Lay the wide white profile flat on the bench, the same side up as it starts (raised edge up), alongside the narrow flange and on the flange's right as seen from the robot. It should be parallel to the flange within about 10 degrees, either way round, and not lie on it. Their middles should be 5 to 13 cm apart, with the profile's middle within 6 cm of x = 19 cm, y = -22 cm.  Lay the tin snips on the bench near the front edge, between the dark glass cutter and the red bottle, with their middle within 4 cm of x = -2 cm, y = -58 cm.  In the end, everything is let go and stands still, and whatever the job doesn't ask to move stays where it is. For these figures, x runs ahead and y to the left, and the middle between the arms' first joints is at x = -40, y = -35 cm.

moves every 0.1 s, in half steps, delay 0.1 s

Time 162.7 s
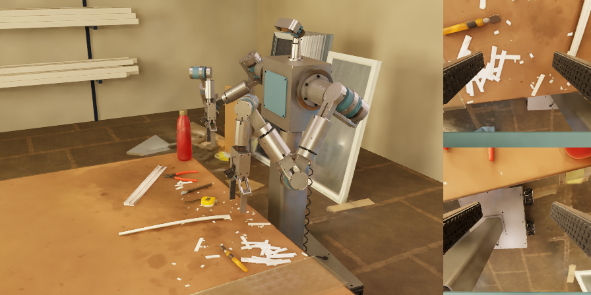C520 R484690767502600490477510597092e485660823 L511686595496600502467497594092e561656591

R453500441492510497500e495500466
R433506420491516495500e492500450
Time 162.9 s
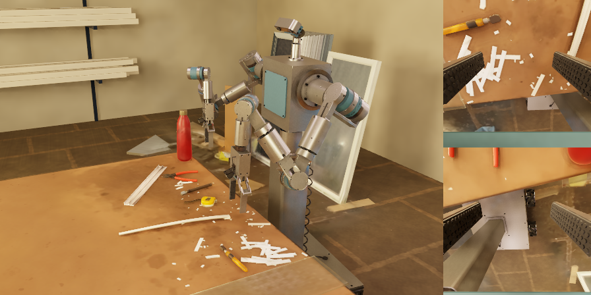C520 R479690762503599488481513597092e485660819 L511686595496600502467497594092e561656591

R416514410493518495500e493498438
R406526413497518497500e494496430
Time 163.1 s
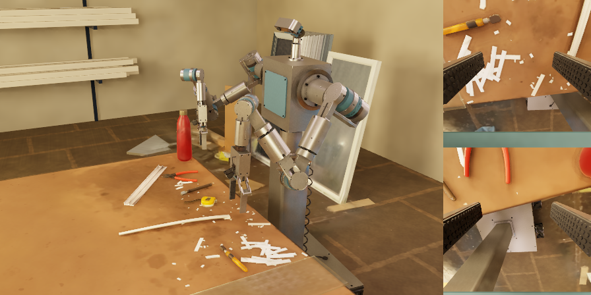C520 R470692752504599485487516598092e484660813 L511686595496600502467497594092e561656591

R403538422503518499500e497494427
R409548435508514501500e498490425
